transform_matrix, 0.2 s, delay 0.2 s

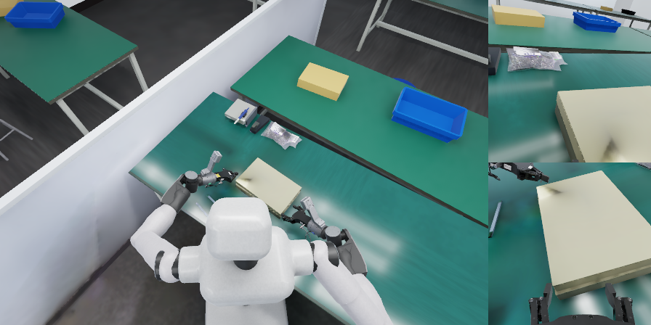R 287 -230 75, 66 52 -55, 54 -83 -14, 70. L 514 18 66, 36 -82 -45, -84 -49 21, 0. Camera -154 14 1256, 53 -3 -85, -5 -100 0
right matrix: 0.523 0.544 0.656 0.287 0.208 -0.828 0.521 -0.230 0.827 -0.136 -0.546 0.075; gripper: 0.070
left matrix: 0.392 -0.845 0.364 0.514 -0.299 -0.491 -0.818 0.018 0.870 0.212 -0.445 0.066; gripper: 0.000

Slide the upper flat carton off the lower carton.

right matrix: 0.589 0.582 0.561 0.299 0.265 -0.795 0.546 -0.235 0.763 -0.172 -0.623 0.079
left matrix: 0.480 -0.778 0.405 0.522 -0.299 -0.579 -0.758 0.010 0.824 0.243 -0.511 0.070
